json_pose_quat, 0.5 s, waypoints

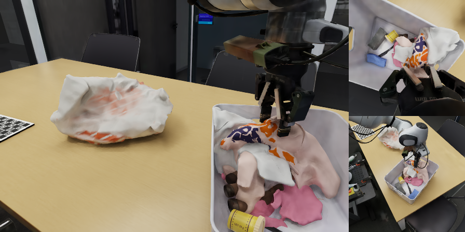R 623 -237 163, -3 -2 -100, 64 77 -4, 55. Camera 155 -322 409, 72 52 -46, 59 -81 -1
{"arm": {"position": [0.623, -0.237, 0.163], "rotation": [0.008, -0.339, -0.940, 0.016], "gripper": 0.055}}

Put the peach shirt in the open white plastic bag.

{"arm": {"position": [0.621, -0.234, 0.158], "rotation": [0.001, -0.336, -0.942, 0.000], "gripper": 0.000}}
